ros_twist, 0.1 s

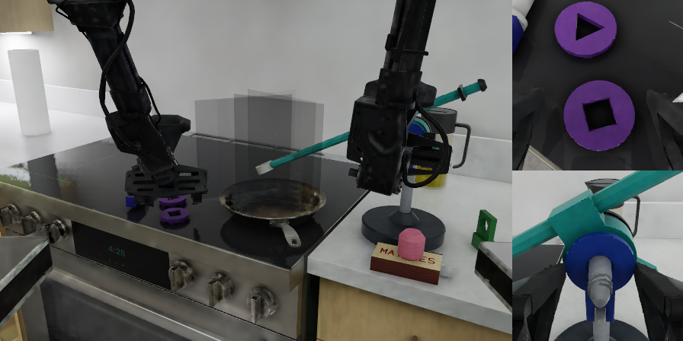R 437 -245 197, 89 -45 0, -45 -89 0, 51. L 552 175 39, 78 4 -63, 5 -100 0, 77. Camera -290 7 397, 94 0 -33, 0 -100 0

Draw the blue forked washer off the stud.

right_twist: {linear: {x: -0.017, y: 0.009, z: 0.000}, angular: {x: 0.00, y: 0.00, z: 0.00}}
right_gripper: {position: 0.039}
left_twist: {linear: {x: 0.000, y: 0.000, z: 0.000}, angular: {x: 0.00, y: 0.00, z: 0.00}}
left_gripper: {position: 0.078}
